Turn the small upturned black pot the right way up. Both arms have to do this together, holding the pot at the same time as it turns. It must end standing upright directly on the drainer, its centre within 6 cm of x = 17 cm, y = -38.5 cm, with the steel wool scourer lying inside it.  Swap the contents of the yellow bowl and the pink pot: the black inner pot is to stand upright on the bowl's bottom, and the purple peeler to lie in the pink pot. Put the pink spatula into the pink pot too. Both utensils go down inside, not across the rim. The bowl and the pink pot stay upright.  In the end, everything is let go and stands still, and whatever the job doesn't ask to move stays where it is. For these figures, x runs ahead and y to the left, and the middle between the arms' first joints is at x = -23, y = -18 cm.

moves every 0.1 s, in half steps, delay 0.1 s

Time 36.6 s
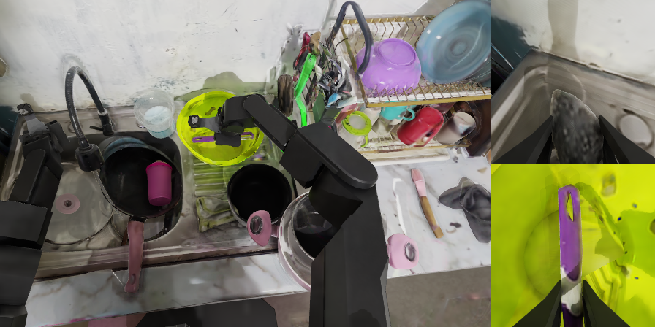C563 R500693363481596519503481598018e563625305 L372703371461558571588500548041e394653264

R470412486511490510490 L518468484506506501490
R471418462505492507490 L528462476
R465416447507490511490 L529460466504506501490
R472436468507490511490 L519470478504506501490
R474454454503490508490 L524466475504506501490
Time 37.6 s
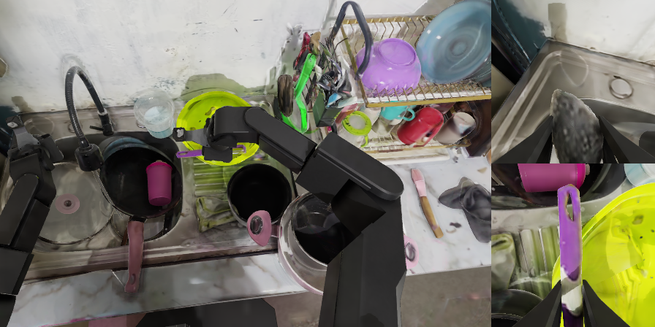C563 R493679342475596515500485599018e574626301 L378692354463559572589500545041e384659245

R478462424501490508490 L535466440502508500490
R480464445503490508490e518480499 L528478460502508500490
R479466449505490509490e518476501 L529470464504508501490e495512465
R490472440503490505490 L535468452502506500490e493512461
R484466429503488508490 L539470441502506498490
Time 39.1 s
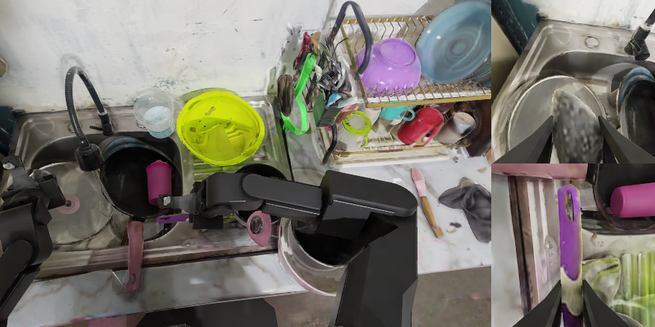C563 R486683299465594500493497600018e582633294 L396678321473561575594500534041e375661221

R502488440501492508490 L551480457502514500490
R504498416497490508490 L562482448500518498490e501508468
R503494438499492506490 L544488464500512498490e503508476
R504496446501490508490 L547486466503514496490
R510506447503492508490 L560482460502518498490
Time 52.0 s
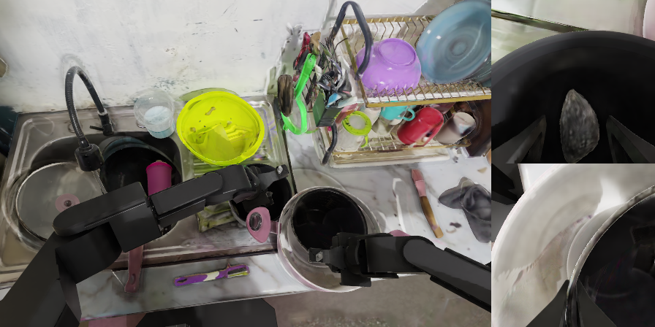C563 R563680275474596509504491600006e629589238 L531700323546587517534501406059e437645286

R498510486494500499495
R498510486496500499495
R498510486
R498510486
R498510484
R498510486
R498510486
R498510486
R498510486
R498510486
R498510486
R499480482 L499476508
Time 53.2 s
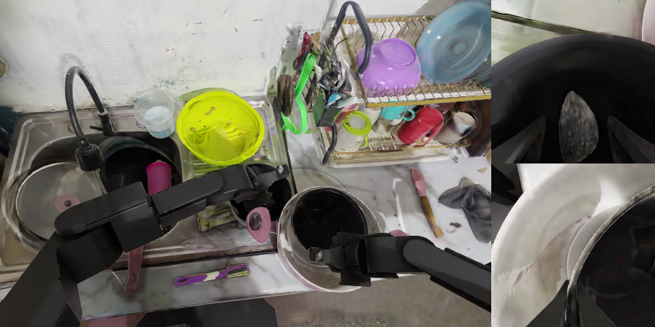C563 R563680275474596509505492600006e629589237 L531700323546587517535500406059e437645286

R499452478 L497452518
R496422485 L494426525
R488402500508496503495 L491410523507502497500
R474384500511492506495 L471402502507502495500
R469376490509490505495 L446400494507498497500
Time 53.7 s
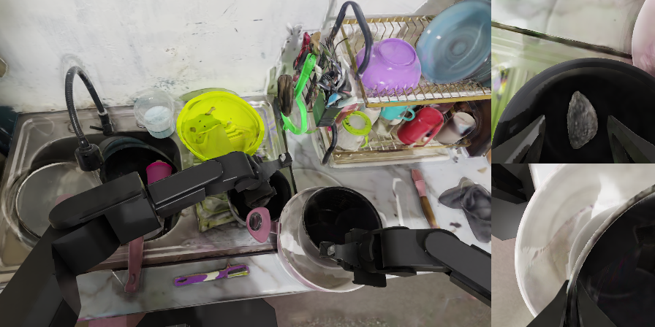C563 R567669273476597504509498600006e629584230 L530688324545588516535499406059e435640288

R464392501512490504495 L427422490507494497500
R456414514512488502495 L432440484509490493500
R448426513508488503495 L435456473509490493500
R432446525509486505495 L434472468507490495500
R429466532510488503495 L430488464507486495500
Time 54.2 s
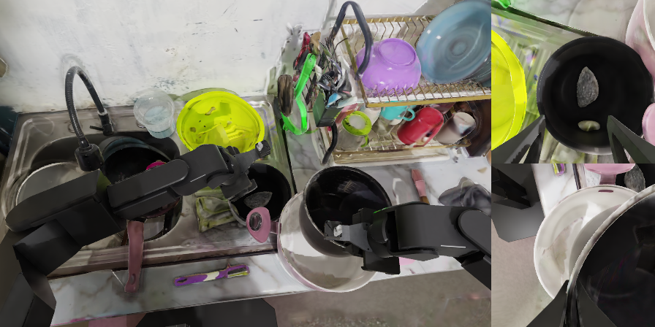C563 R562649278476597505510498599006e629584227 L515673322546586524544501410059e419639286

R419474533505486505495 L427496461507484495500
R443476518508486503495 L452496467503494494500
R448480525509490505495 L454494471505492495500
R449484535506496501495 L441490472507486495500
R425484544505490505495 L425494461505484495500
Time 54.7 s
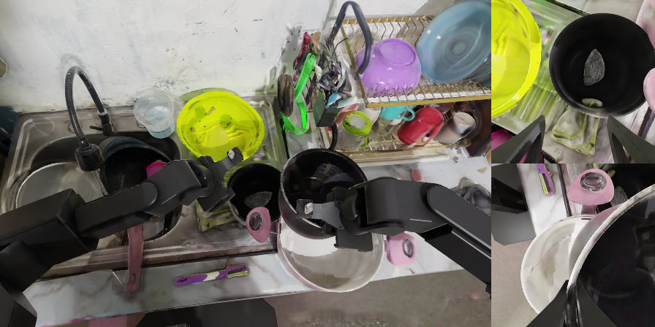C563 R550646286477597504507497600006e628594243 L502671316546583533555503417059e406643279

R446484537507492505495 L443498472505490497500
R464484543506500503495 L452494471505490495500
R458484551506502501495 L441492473507484495500
R435484559505498505495e458500583 L422496465507480495500e435506446
R454488538506496503495e472482555 L443498474505488497500
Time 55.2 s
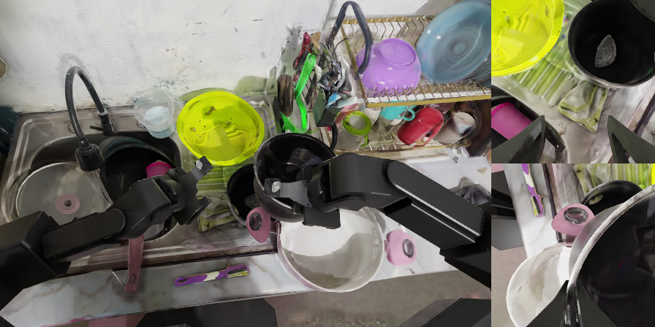C563 R536646295474597504504497600006e621602261 L488670311543579543567503426059e395646270

R472492542507500497495 L453496473507490497500
R460494551 L447496474507484495500
R441492560 L432504466505480495500
R458488542e465470548 L446498480505486497500
R469490546e468458538 L457496478505488497500
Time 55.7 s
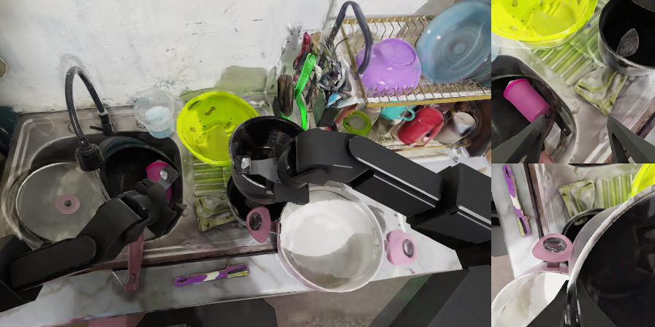C563 R525646305473596504503496600006e612603276 L475669307538576553578504437059e384648260

R472490557 L446492480509482495500
R450494566 L431500472505480495500
R461490545 L448500479503486496500
R469490550e465462533 L454494481507486497500
R469490562e458454537 L446490480509482495500
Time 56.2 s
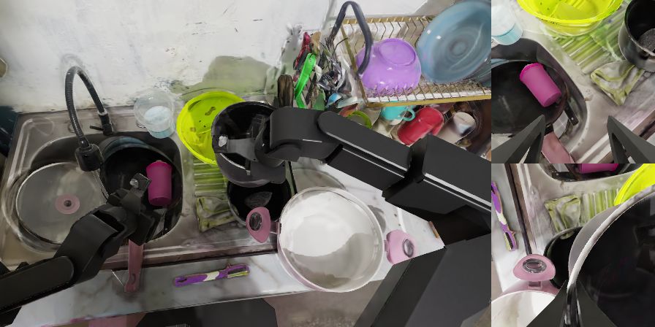C563 R516647315474596504504496600006e602599287 L464669304534572561586503449059e377649250

R461490573 L432500470505480497500
R467490550 L450498479504486499500
R471494550 L456494480505488497500e477504448
R467496560e453472530 L446490480509482495500e474504438
R455498572e438468540 L429498474507478495500
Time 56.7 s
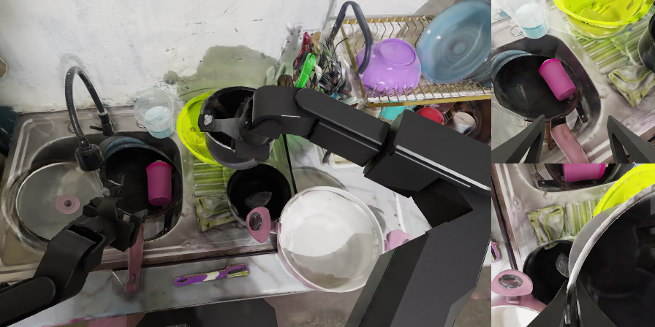C563 R509649328474596505504496600006e593595294 L452668302527567569593501463059e372649240

R473488551 L452498479504488499500
R477494549 L478494487
R477504549 L497494492
R470508552 L497494492
R477508533 L497496492
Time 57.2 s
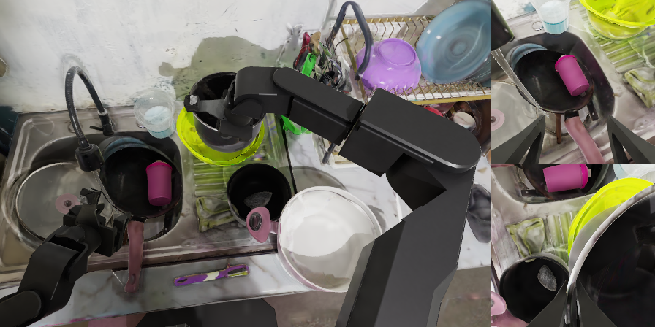C563 R501651340474596506504495600006e582593301 L445668300522565573596501471059e369649232

R488514525e476492511 L497496492
R493518519e481496507 L497496492
R494516515 L495498493
R488502516 L494498497
R490504513 Le503508492
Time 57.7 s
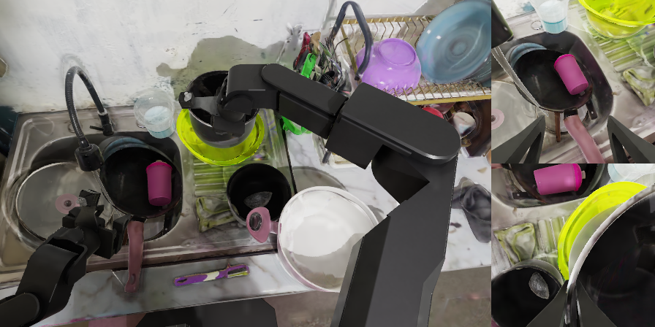C563 R499655344475597506505495600006e577593304 L445668299522565573596501471059e368649232

R490506513 Le505510493
R490510511
R490510511 L504498501
R493506507 L504498501
R495502503 L504498503
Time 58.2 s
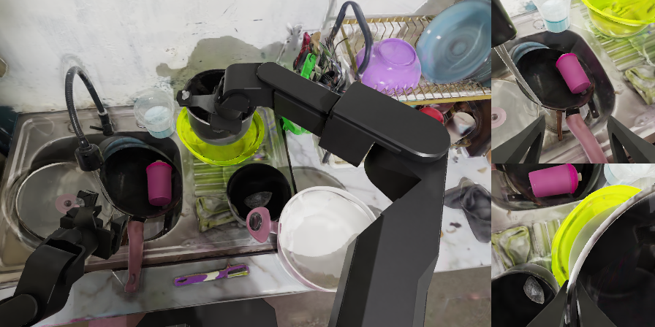C563 R497657347474596507505494600006e574594305 L444668298521565573596501471059e368649230

L504498503
hold
hold
hold
hold
hold
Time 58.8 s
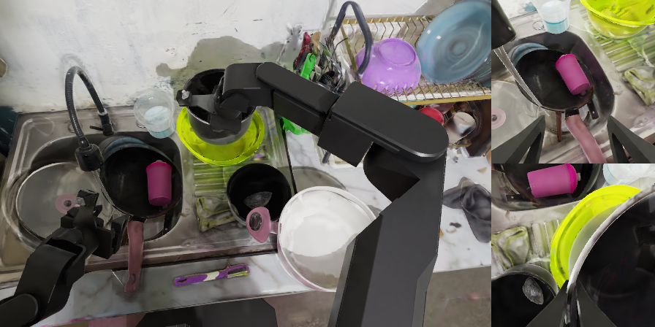C563 R497658347474596507505494600006e574595305 L444667299522565573596501471059e368650231

hold
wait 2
R500528502
R500558502
R503554496
R505558495
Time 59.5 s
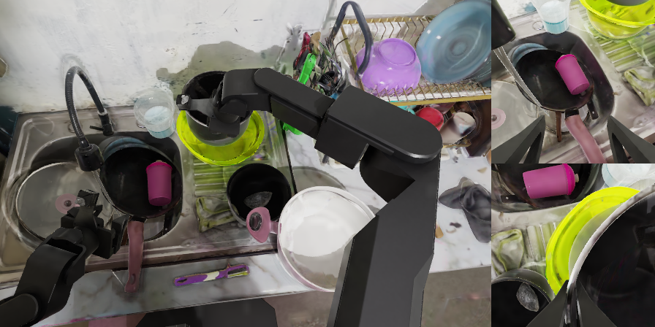C563 R496663348474596508504493600006e573597306 L444667299522565573596501471059e368650231

R504556503
R502540502
R502540498
R502540502
R502538502
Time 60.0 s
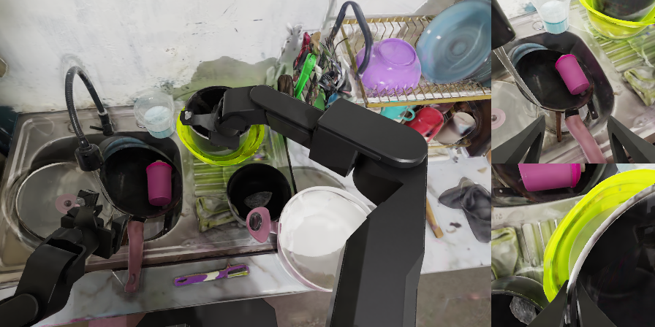C563 R497675347474596507504493600006e571603306 L444667299522565573596501471059e368650231

R502530498
R502524498
R502520500
R502520500
R502516500
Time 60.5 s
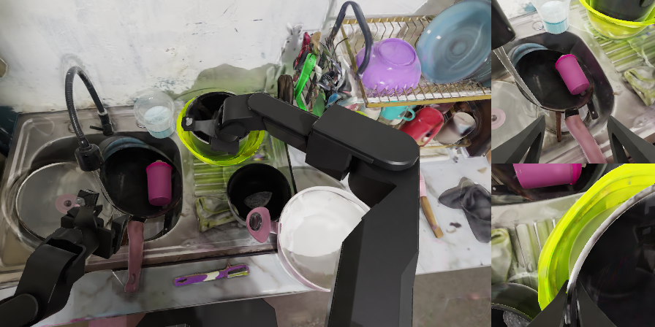C563 R497681347474596507504493600006e570607306 L444667299522565573596501471059e368650231

R502514500
R502516500
R502518500
R502518498
R502510500
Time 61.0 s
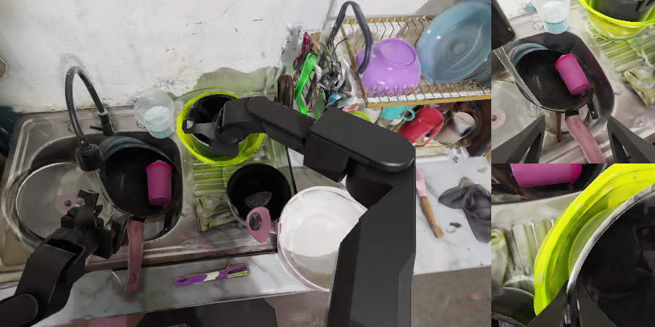C563 R497684348474596508504493600006e569608306 L444667299522565573596501471059e368650231

R500506500
Re502510498
Re504510499
R500504498500502502517
R500504498500502502517
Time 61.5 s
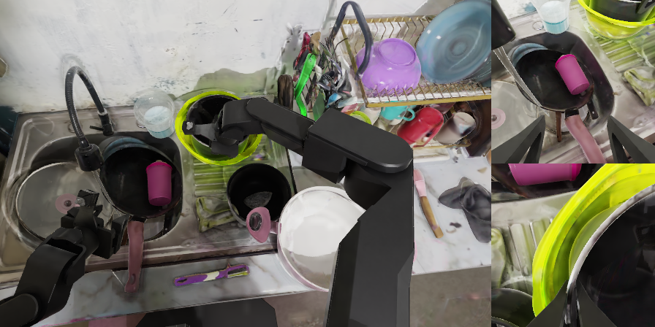C563 R497685348474596508504493600007e569609306 L444667299522565573596501471059e368650231

R503504496498500500514
R503504496
hold
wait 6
R506482499
R511464495
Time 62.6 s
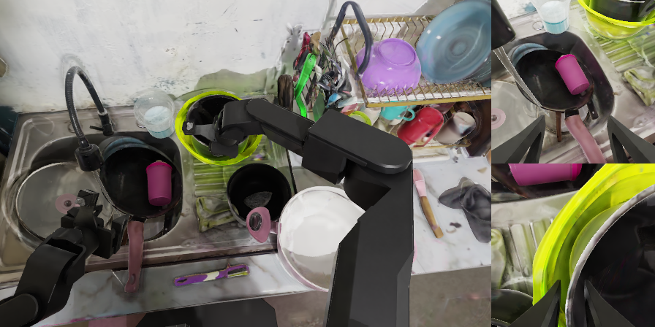C563 R497685347475596507504494600022e570610306 L444667299522565573596501471060e368650231

R513438494502498502506
R513418494504496503506
R487406452506490503505
R465414408504484501500
R458446381500476498500
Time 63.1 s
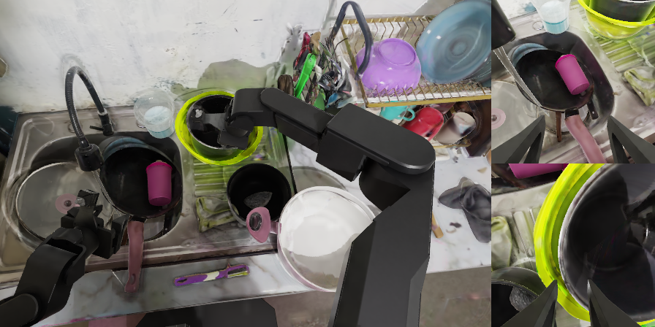C563 R503675346478597507511495599028e576605304 L444667299522565573596501471060e368650231

R463466388500476498500
R470476395500478498500
R478484396501480496506
R481490392499480496506
R486498387497480495500
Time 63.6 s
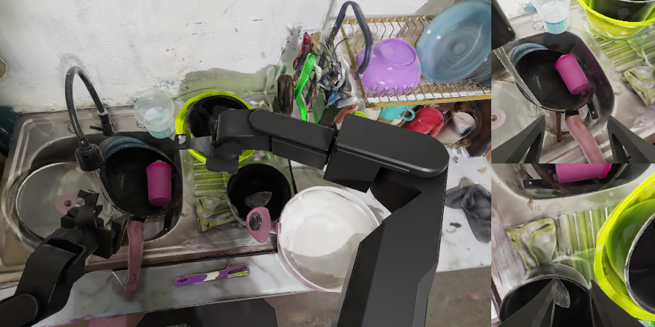C563 R498670327482598506504495600032e579603303 L444667299522565573596501471060e368650231

R492500416498484498500
R494504412497482495500
R498510403497484493500
R492512384497480493500e489492505
R493514378495478493508e482488510
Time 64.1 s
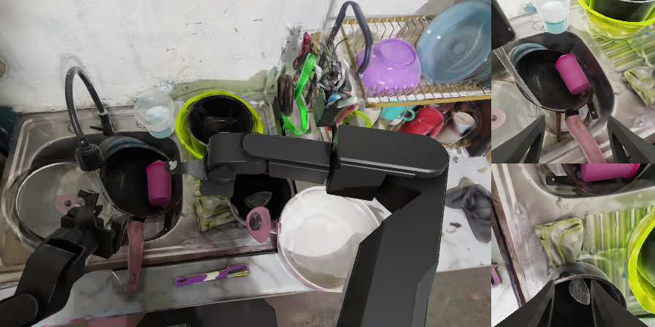C563 R496670313486599505500495600034e579604303 L444667299522565573596501471060e368650231

R494508382495478493508
R487496391499478496500
R489494418500480498500
R496508413496480497500e472484512
R501522405497482495500e466490515
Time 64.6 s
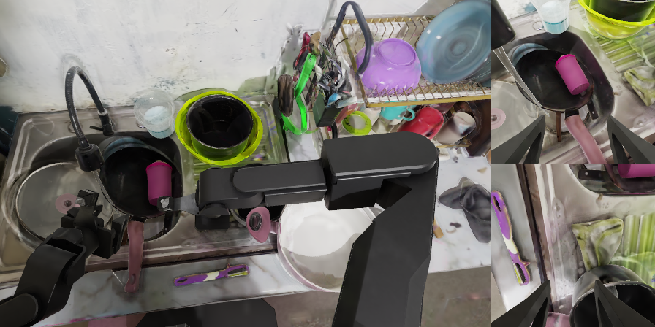C563 R495674297491600502496498600041e575605304 L444667299522565573596501471060e368650231

R504520398497476493500
R501518405496478497500
R508530412496484497500
R513538407492484497500e466520509
R508518426492484499500e470500510
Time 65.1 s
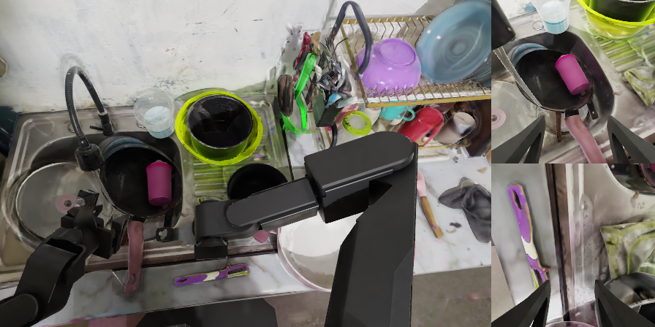C563 R496683284495600502492497600041e569608307 L444667299522565573596501471060e368650231

R508508443496484499500
R504504454498488502500
R508510447494486499500
R506510442494486501500
R506506446494488501500
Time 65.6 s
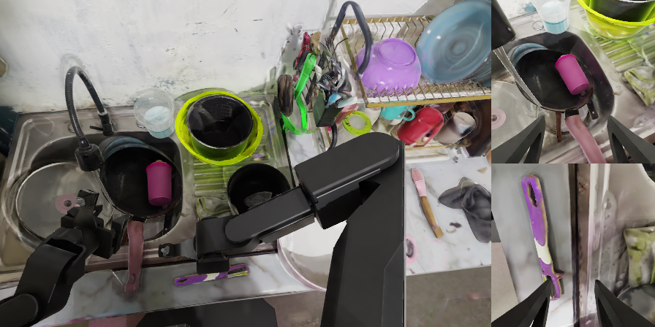C563 R497688279497600502489498599041e565611307 L444667299522565573596501471060e368650231

R505502448494488501500
R503502450496488501500
R505502448494488501500
R506502446492486501500
R505496452494488501500
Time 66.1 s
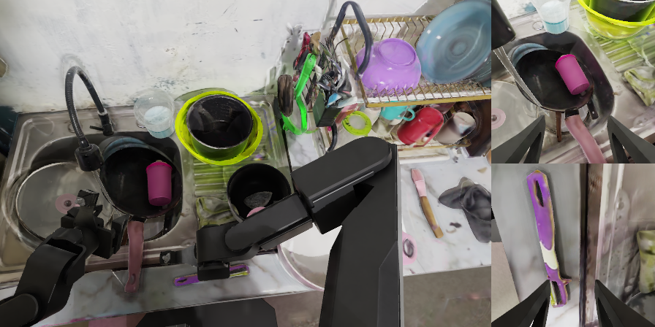C563 R498692277498600502489498599041e564614307 L444667299522565573596501471060e368650231

R502492458495488503500
R502490460493488503500
R504490458493490503500
R504490460493490503500
R504490458494490501500
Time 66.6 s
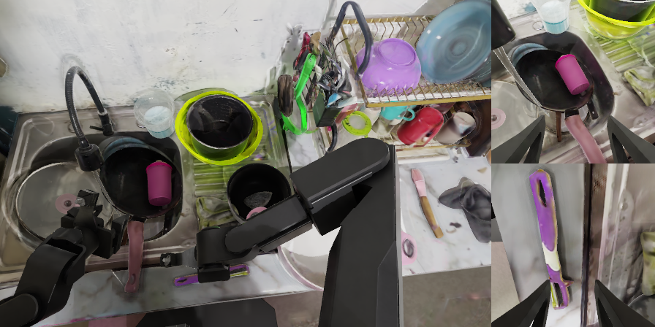C563 R498692275497600502488498599041e564615307 L444667299522565573596501471060e368650231

R504492472496492501500
R500496484498494502500
R501498494
hold
hold
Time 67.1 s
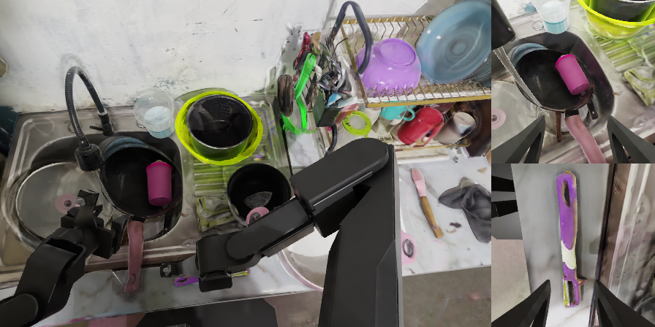C563 R498691271497600499484500599041e563615307 L444667299522565573596501471060e368650231

hold
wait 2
R502520500
R502538500
R508544499
R505542511501502496500e510538489
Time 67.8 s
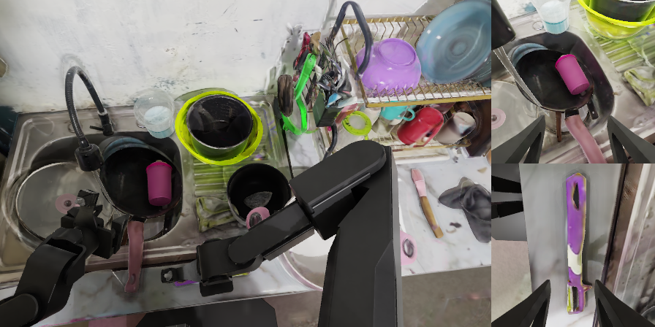C563 R498694268495600498481501598041e563617307 L444667299522565573596501471060e368650231

R503540525503504496500e514536488
R499540534503512496500
R501532547507514495500
R501530547508512497500
R502532541507512497500e516524488
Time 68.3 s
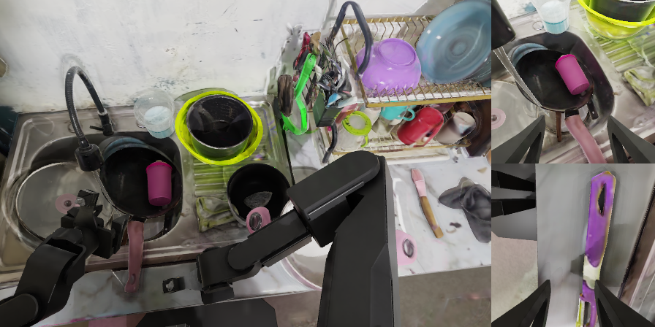C563 R498699266495600496477503597041e563623305 L444667299522565573596501471060e368650231

R505532535505512495500e518524488
R505530537505514497500
R506526545507512495500
R506524545507512495500
R506522541507512495500
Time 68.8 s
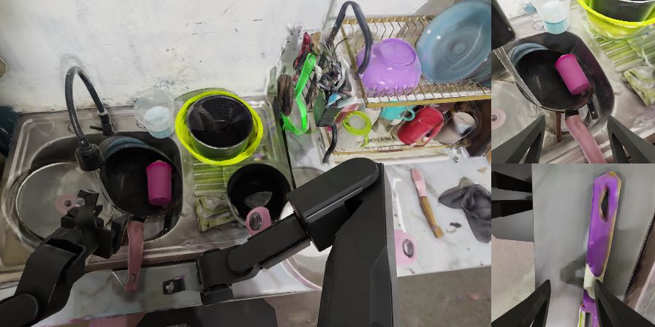C563 R498701265495600496477503597041e564627304 L444667299522565573596501471060e368650231

R506522541507512495470
R507522539505512495470e513510492
R507522537505512495483e513510492
R506520541505512497500
R505512533505508497500
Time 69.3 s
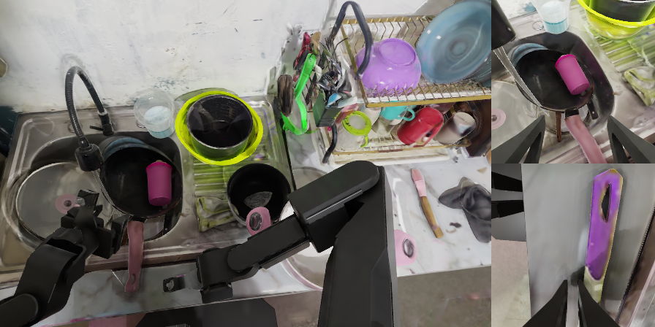C563 R498703267495600497479502598009e565628303 L444667299522565573596501471060e368650231

R501504520504506499500
R498500512
R501502506
hold
hold
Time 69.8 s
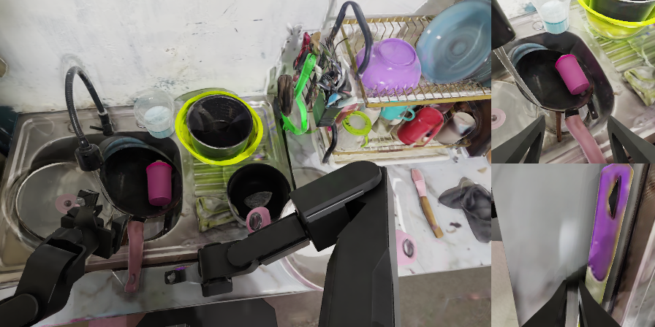C563 R498704270496600499482501598010e566628303 L444667299522565573596501471060e368650231

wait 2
R501492496
R501484490
R498476488
R496466483497496504500
R493460491497496504510
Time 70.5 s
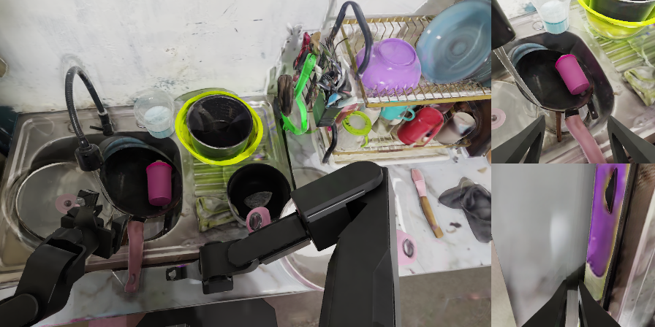C563 R500704272499600500485499599010e566628303 L444667299522565573596501471060e368650231

R491454493495496505510
R488456496499496506522
R491466495499496506517
R490472486497494506509
R492474489497494506500e492472511
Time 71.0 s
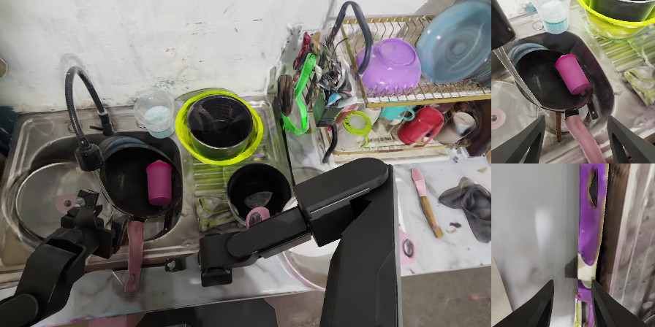C563 R499700275500600500488500599035e567625304 L444667299522565573596501471060e368650231

R491474495497494506508e492470511
R496478497500494502508
R496488487498494502500
R496488483498494502500
R496488483497494504500
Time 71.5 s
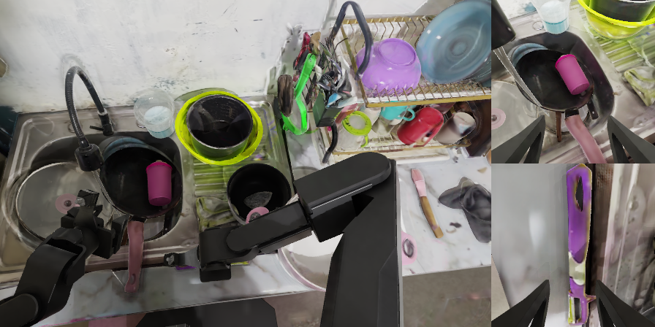C563 R498698277498600500489500599043e567622305 L444667299522565573596501471060e368650231

R496488483497494504500
R498488484498494502500
R498488484498494502500
R498490488
R498490486
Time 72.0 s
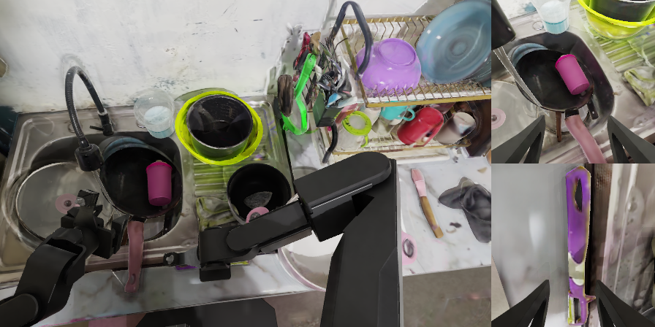C563 R498698277497600500489500599043e567622305 L444667299522565573596501471060e368650231

R498492484
R498494486
R499496492
R499498496
hold
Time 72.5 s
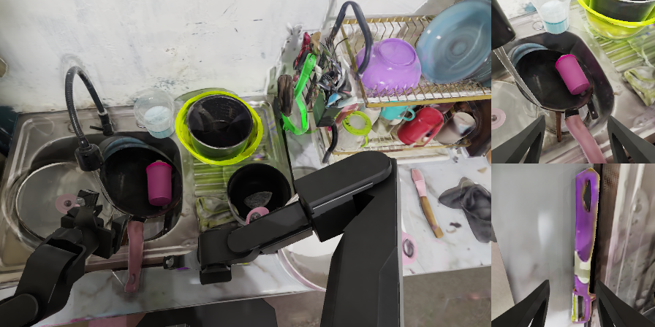C563 R498697275497600499487500599043e567621305 L444667299522565573596501471060e368650231

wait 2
R497504508
R494510515500504500500
R495520520502506498500
R497528522
R499528520
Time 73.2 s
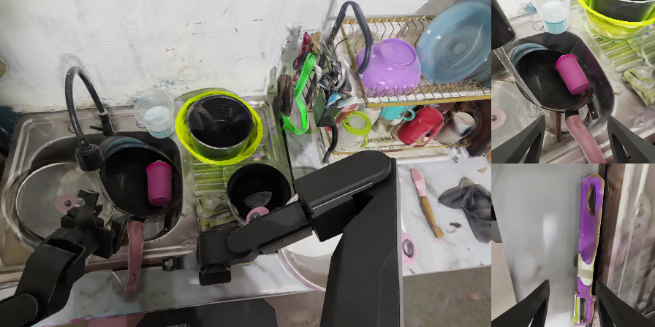C563 R497697274495600498486502599043e567621305 L444667299522565573596501471060e368650231

R503534525503506496500
R502538527503508496500
R505540525503508494500
R503542521503508494500
R503544519503508494500
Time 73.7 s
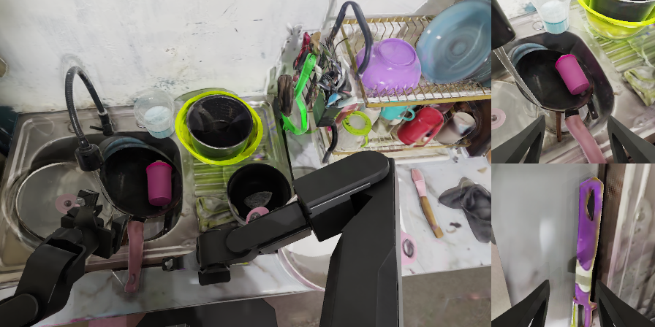C563 R497699275494600498485501599043e566622305 L444667299522565573596501471060e368650231

R505538519503508494500
R507534519501508494493
R505532519503508496493
R505530521503508494500e505524491
R508528517501506494500
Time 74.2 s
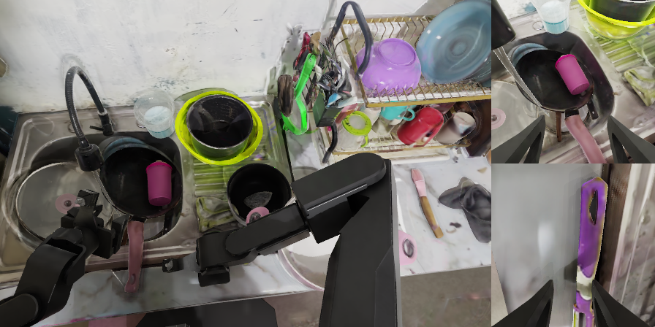C563 R497701274495600498485501599036e566623305 L444667299522565573596501471060e368650231

R503528521501510496475
R505528523503510496475
R505528523503510496487
R508524515501508496500
R508524513501508496500
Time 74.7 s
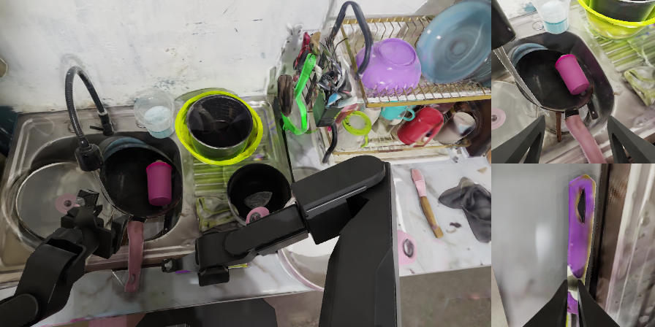C563 R496702275494600499485500599009e566625304 L444667299522565573596501471060e368650231

R508524513501508496500
R508524513501508496500
R508524513499506496500
R508524513499506496500
R508524515501508494500
R510524518501508494500
R508524515501508496500
R510524516501508494500
R510524516501508494500
R505510509501508496500
R502498500501508494500
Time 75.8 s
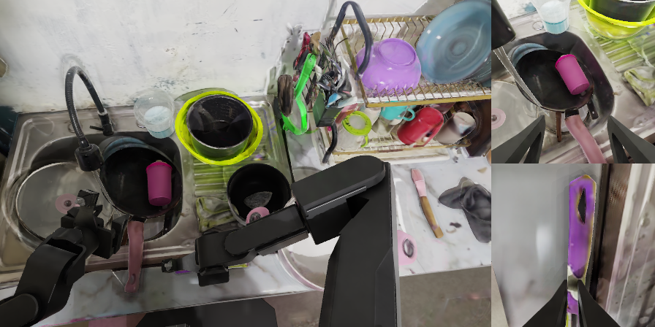C563 R496701275494600499485500599009e566625304 L444667299522565573596501471060e368650231

R500490498
R495482491
R492482497495500503500
R490480497495498505500
R493484503497500504527e497480506
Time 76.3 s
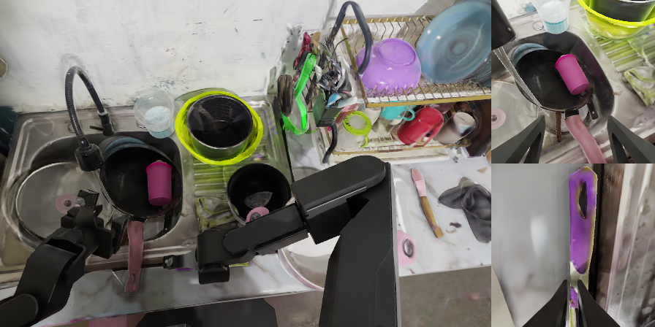C563 R498701275499600498489502599009e566624304 L444667299522565573596501471060e368650231

R495486505497500504527e497478508
R499488508502498500514
R502496500
R501496496
R498496498
